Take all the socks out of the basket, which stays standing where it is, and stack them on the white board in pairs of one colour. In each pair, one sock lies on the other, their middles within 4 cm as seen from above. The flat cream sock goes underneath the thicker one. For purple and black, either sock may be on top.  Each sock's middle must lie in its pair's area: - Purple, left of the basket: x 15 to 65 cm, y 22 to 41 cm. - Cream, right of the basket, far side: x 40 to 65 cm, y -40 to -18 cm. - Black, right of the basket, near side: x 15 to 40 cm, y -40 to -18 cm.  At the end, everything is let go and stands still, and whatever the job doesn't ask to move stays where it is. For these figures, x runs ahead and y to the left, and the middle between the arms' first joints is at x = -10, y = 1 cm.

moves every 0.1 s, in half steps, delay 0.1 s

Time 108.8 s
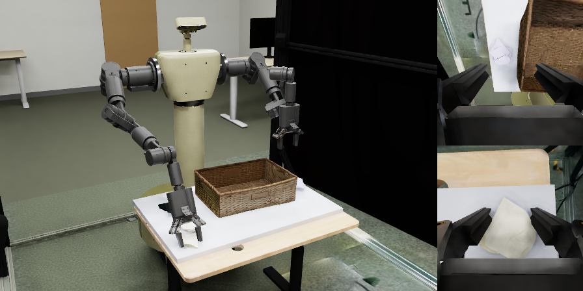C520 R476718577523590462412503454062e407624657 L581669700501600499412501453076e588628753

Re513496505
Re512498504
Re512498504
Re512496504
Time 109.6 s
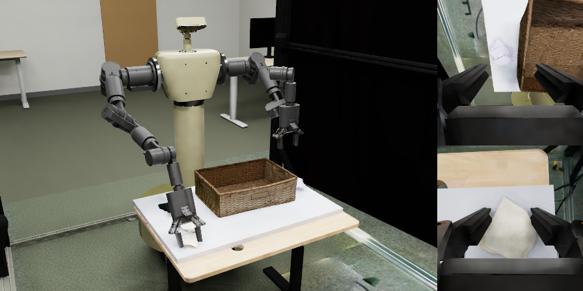C520 R476719576523590462411503454062e406624656 L581669700501600499412501453076e588628753

R509468500499502497500e484496492
R513444505e472490485
R512432520499500497500e461484479
R506436540e451482476
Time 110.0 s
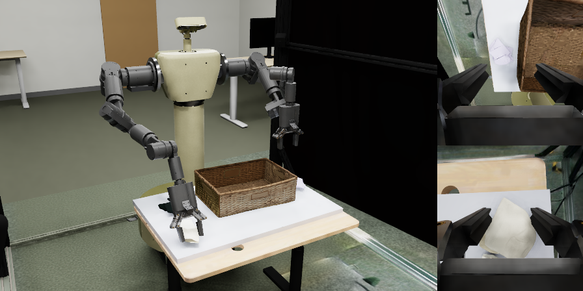C520 R478711578524589462411505455062e403623655 L581669700501600499412501453076e588628753

R493450555504498502500e452480479
R484466564506496506500e459480483
R480480559505498507500e466484487
R484492539503498506500e480490491
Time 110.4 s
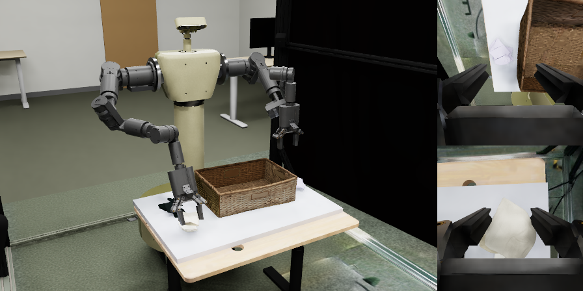C520 R476702590523591465411504454062e394619650 L581669700501600499412501453076e588628753

R492498516e490496497
hold
hold
hold
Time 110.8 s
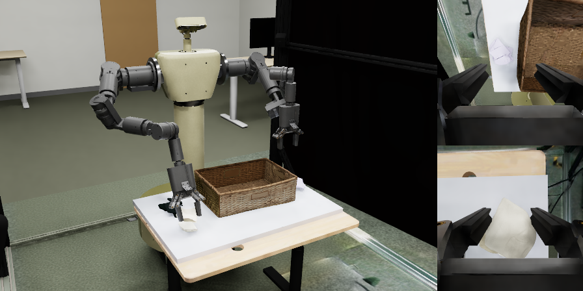C520 R475701594521592466412503453062e391619650 L581669700501600499412501453076e588628753

hold
R496528520e493518505
R489582562e480552516
R486596574502500501500e477558522
R492552541e491530513
R496510507
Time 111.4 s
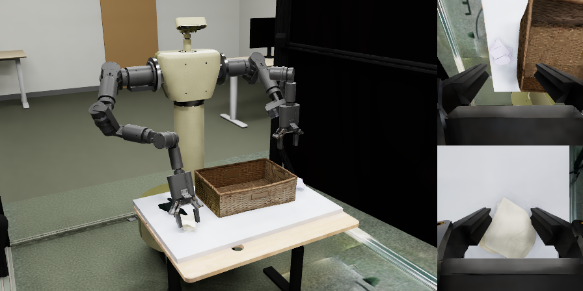C520 R472715604520592467411503454062e388626652 L581669700501600499412501453076e588628753

hold
hold
hold
hold
R502500501500500500515
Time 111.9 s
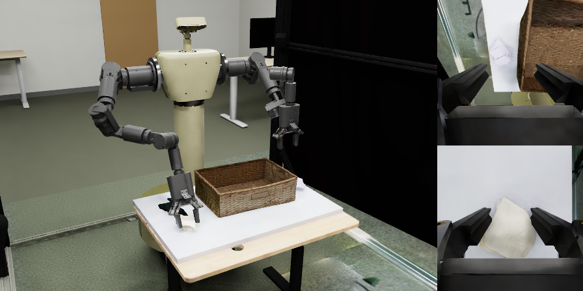C520 R472715604521592467411503454062e388627653 L581669700501600499412501453076e588628753

R501500498500500500515
R501500498500500500512
hold
hold
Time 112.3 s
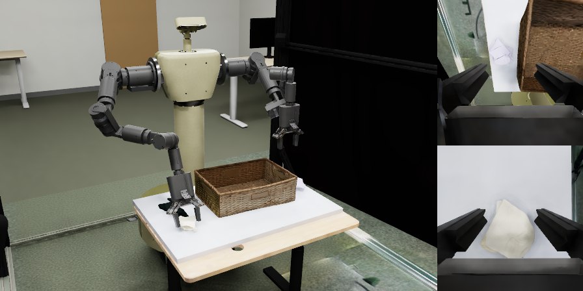C520 R472715604521592467411503454076e388626652 L581669700501600499412501453076e588628753

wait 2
R498488504
R497476505
R498472504
R496472503
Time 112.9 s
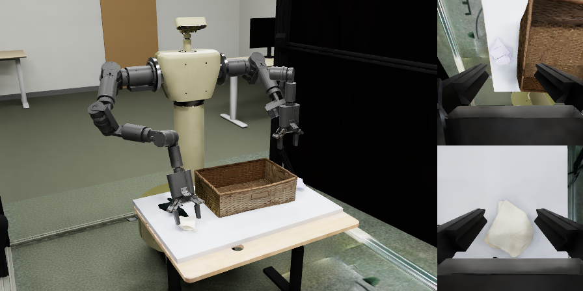C520 R472712605521592466412503453076e387625652 L581669700501600499412501453076e588628753

R497472505
R497472505
R498476504
R496476503
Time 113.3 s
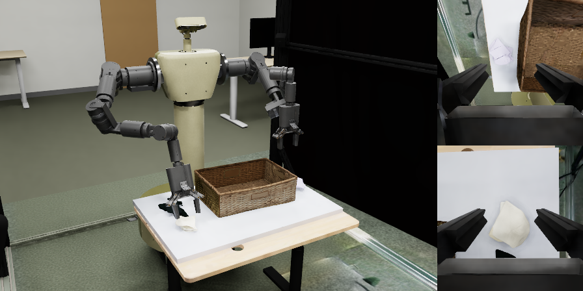C520 R472706606521592466412503453076e386623651 L581669700501600499412501453076e588628753

R495472504
R495472504
R498472504
R498472504
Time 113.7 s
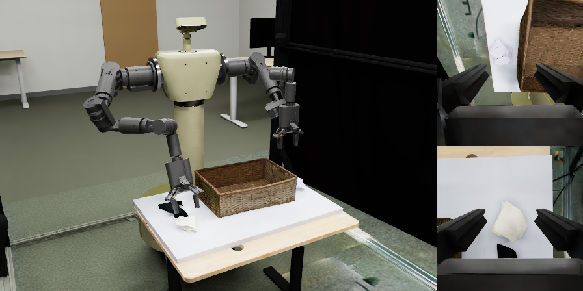C520 R471701607521592466412503453076e385621649 L581669700501600499412501453076e588628753

R497470505
R496474503
R499488502
hold
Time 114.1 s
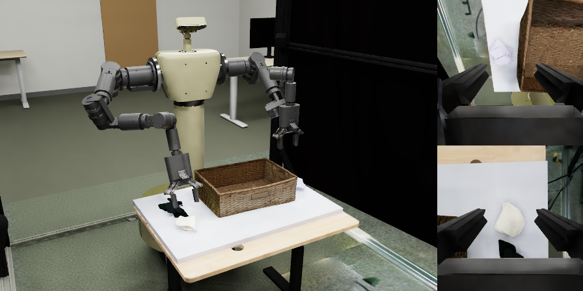C520 R471696608521592466412503453076e384618648 L581669700501600499412501453076e588628753

hold
hold
hold
hold
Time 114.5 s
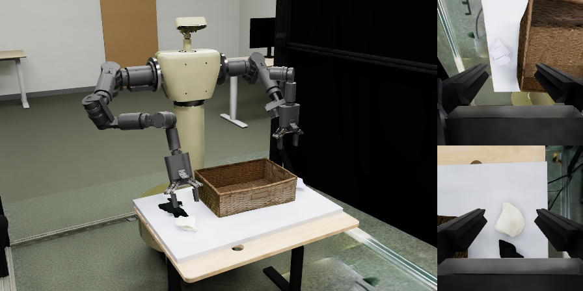C520 R471695608521592466412503453076e384618648 L581669700501600499412501453076e588628753

hold
hold
hold
hold
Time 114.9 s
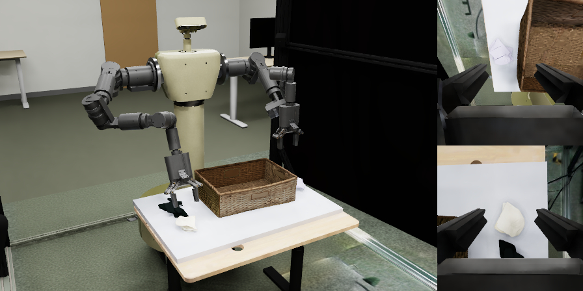C520 R471695608521592466412503454076e384618648 L581669700501600499412501453076e588628753

hold
hold
hold
hold
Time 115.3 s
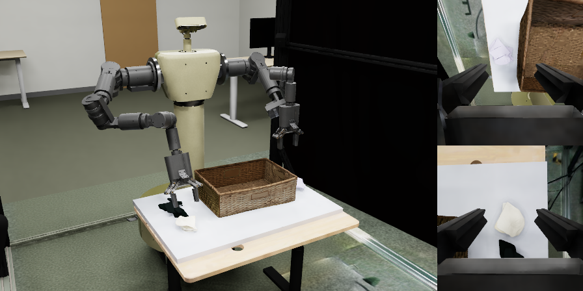C520 R471695608521592466412503454076e384618648 L581669700501600499412501453076e588628753

done
